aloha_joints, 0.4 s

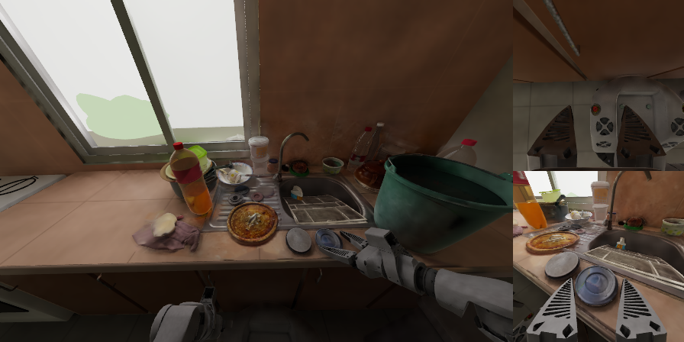R joints -115 -36 34 -146 35 -31 19, 369 -239 22, 71 41 -57, 50 -87 0, 110. L joints 88 0 0 -123 0 75 1, 198 228 -304, 17 1 -99, 0 -100 0, 119. Base. Camera 50 28 556, 84 4 -55, 2 -100 -3
[1.535, -0.003, 0.004, -2.146, -0.004, 1.308, 0.014, 0.99, -2.001, -0.626, 0.590, -2.554, 0.607, -0.533, 0.326, 0.92, 0.000, 0.000, 0.000]

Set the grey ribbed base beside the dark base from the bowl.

[1.535, -0.003, 0.004, -2.146, -0.004, 1.308, 0.014, 0.99, -1.999, -0.603, 0.701, -2.700, 0.728, -0.682, 0.279, 0.93, 0.000, 0.000, 0.000]
